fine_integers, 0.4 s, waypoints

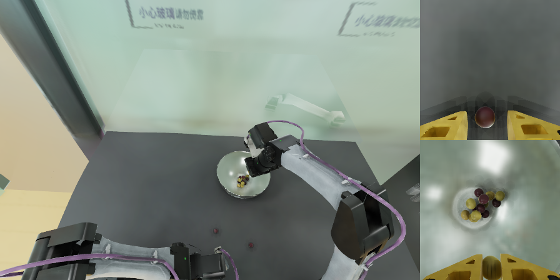R 385 -117 138, 32 12 -94, 36 -93 0, 7. L 50 58 18, 9 -20 -98, -89 -46 1, 23. Camera -74 36 826, 65 2 -76, 5 -100 2
38454,-11707,13788,-29811,-5511,-5339,716,5038,5844,1770,25680,-15576,2725,2316

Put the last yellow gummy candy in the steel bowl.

40331,-8008,3824,-30027,-6186,-3487,439,5134,6142,1131,25796,-15805,2408,1868
